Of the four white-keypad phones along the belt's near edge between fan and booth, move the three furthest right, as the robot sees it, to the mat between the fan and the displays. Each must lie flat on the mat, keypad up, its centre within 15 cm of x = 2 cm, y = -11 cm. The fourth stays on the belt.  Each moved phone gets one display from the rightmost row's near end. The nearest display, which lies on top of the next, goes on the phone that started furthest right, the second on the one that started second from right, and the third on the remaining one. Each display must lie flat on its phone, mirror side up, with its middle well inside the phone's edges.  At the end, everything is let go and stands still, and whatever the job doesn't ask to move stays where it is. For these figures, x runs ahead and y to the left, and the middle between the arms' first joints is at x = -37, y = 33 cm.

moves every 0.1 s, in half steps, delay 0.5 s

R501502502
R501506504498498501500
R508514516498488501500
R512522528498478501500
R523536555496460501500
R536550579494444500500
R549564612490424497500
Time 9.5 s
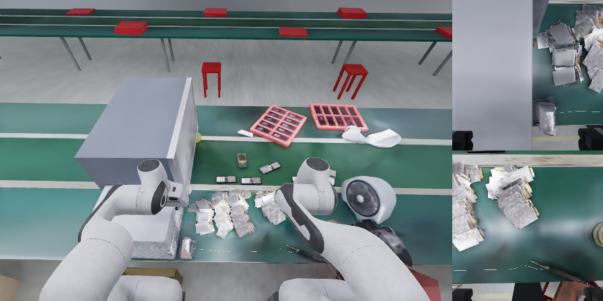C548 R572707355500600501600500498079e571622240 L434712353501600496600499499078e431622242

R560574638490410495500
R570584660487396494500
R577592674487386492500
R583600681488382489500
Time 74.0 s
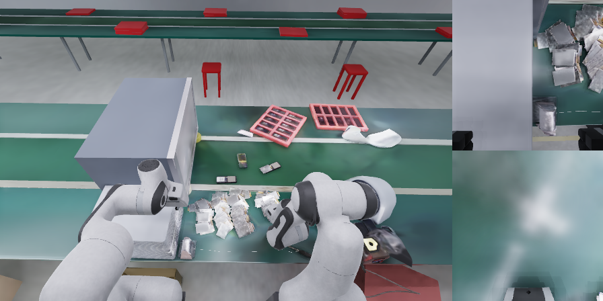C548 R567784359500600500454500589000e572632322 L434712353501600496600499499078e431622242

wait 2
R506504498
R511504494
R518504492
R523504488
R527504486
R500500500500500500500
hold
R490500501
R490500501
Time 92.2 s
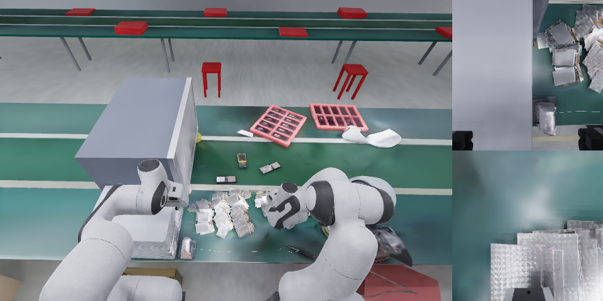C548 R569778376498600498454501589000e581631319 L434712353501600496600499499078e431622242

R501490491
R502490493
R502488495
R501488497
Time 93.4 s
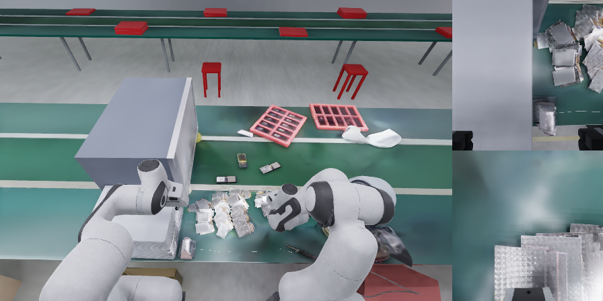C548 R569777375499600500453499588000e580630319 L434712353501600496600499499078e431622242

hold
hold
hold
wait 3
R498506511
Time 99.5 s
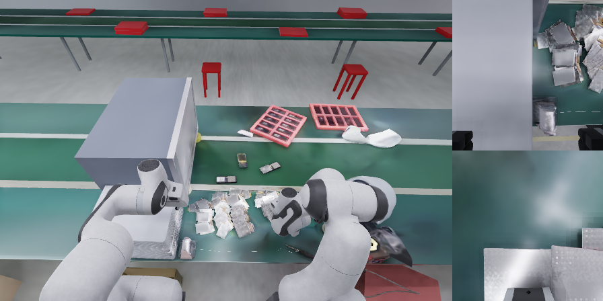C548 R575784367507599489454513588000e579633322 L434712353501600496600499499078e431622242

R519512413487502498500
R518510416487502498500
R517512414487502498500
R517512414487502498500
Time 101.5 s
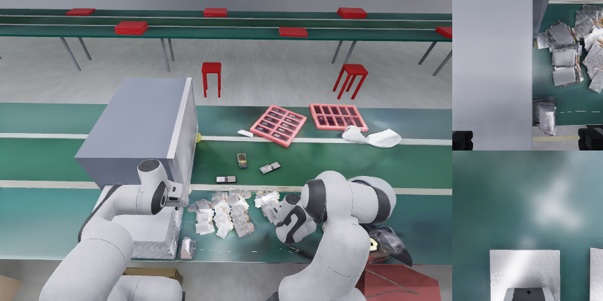C548 R578784361506599492453510588000e579632321 L434712353501600496600499499078e431622242

R501468502503498508500
R503468497506496506540
R506470492509496508540
R506478487511496509540
R504486482513498508534
R504490480508498506519
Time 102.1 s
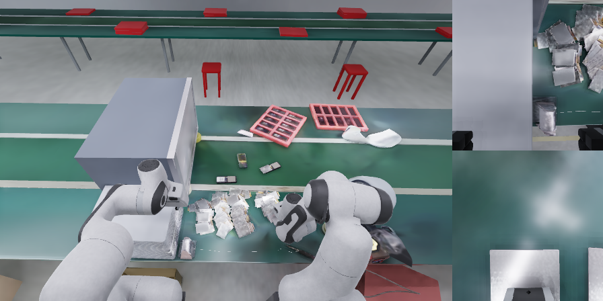C548 R578784361505600492454510588000e581632321 L434712353501600496600499499078e431622242

R504494480505498502510
R502494482
R499494485
R499494485
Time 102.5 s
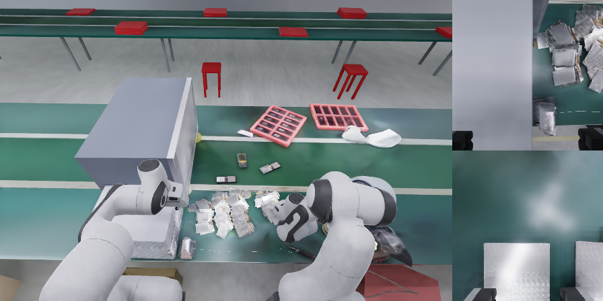C548 R578783363502600496452504588049e582632320 L434712353501600496600499499078e431622242

R499494485
R502494487
R503492490
R502492495
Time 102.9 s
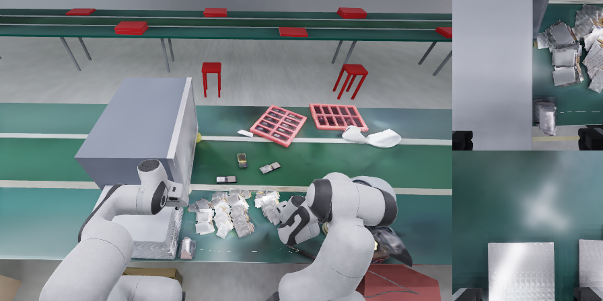C548 R579783362500600499453501588065e583632320 L434712353501600496600499499078e431622242

R502490499
R501490502
R501490502
R500492500
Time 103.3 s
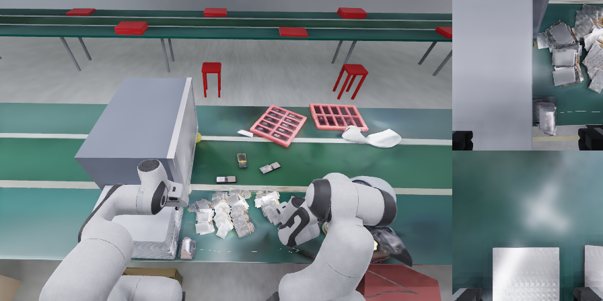C548 R578783361500600499452500588065e582632320 L434712353501600496600499499078e431622242

R499496498
hold
hold
hold
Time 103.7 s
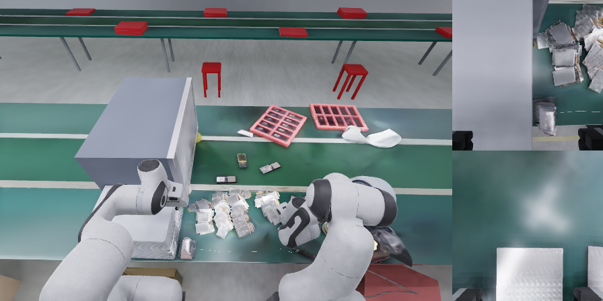C548 R579783360500600500451500587065e582631320 L434712353501600496600499499078e431622242

hold
hold
R501506502
R503508503497502499500
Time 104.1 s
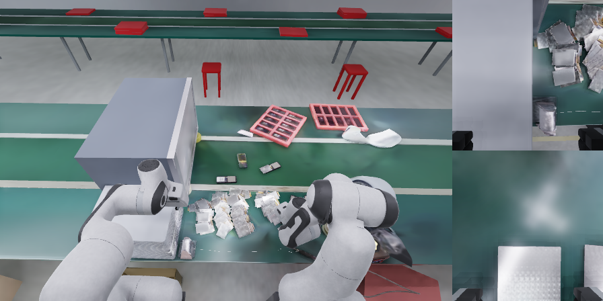C548 R579782360500600500451500587065e582630319 L434712353501600496600499499078e431622242

R505512502
R505516502
R503518503
R503522503
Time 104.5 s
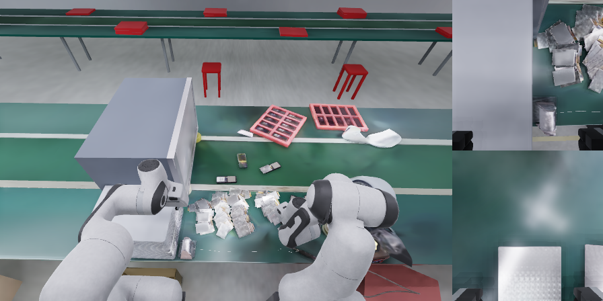C548 R579782360500600500452500588065e582630319 L434712353501600496600499499078e431622242

R501524504
R501526504
R501528504
R501530504
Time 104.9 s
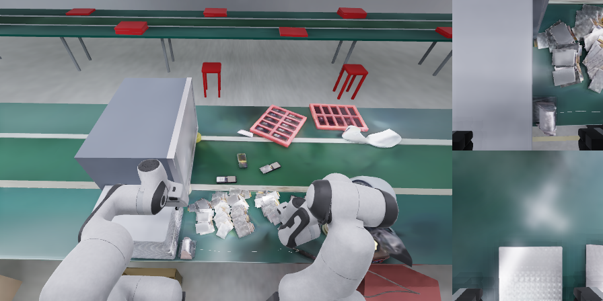C548 R579782360500600500452500588065e582630319 L434712353501600496600499499078e431622242

R500530506
R500528506
R499526509
R499526511
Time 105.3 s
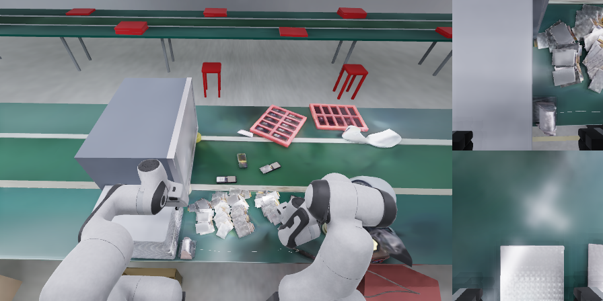C548 R579782360501600499452501588065e581631319 L434712353501600496600499499078e431622242

R499524511
R499524511
R499520509
R498514507
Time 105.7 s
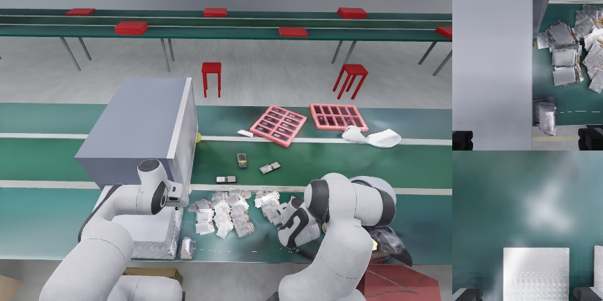C548 R579783359501600499452502588065e581631320 L434712353501600496600499499078e431622242

R499508504
R499508504
R499508504498502501495
R499508504498502501495
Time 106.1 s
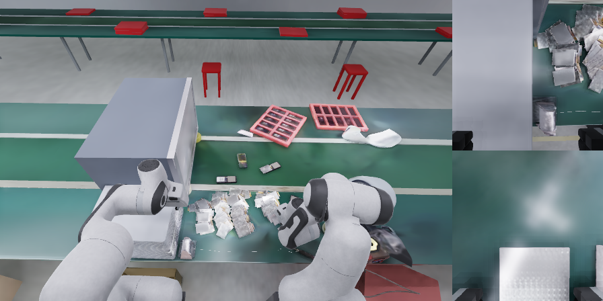C548 R579784360500600499452501588064e581632321 L434712353501600496600499499078e431622242

R499508503498502501495
R499508498498500501496
R499508498
R499508498
R499508498496500501495
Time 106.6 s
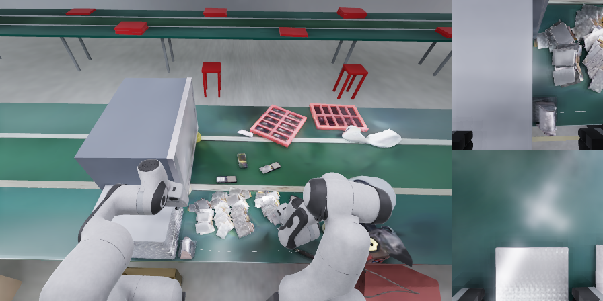C548 R579785360500600500452500588057e581633322 L434712353501600496600499499078e431622242

R499508498496500501495
R499508498496500501495
R499508498498500501507
R499508498
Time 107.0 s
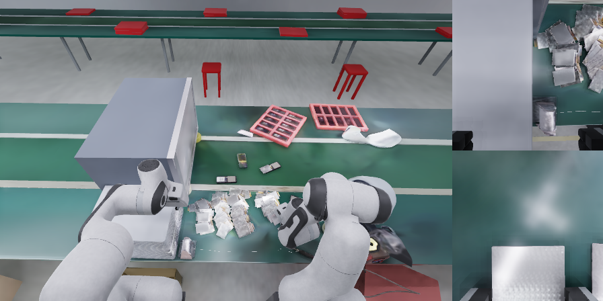C548 R579785361500600500452500588049e581633322 L434712353501600496600499499078e431622242

R499508498
R499508498
R499508498
R499508498
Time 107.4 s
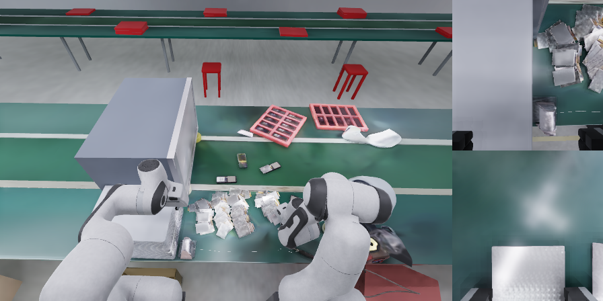C548 R579785361500600500453500588049e581633322 L434712353501600496600499499078e431622242

R499508498
R499508498
R499508498
R499508498
R500496500
R501484502
R506462506498498501500
R513442513497494499500
R534426526497484499500
R557412537499476496500
R585422557501462496500
R604438570500454494500
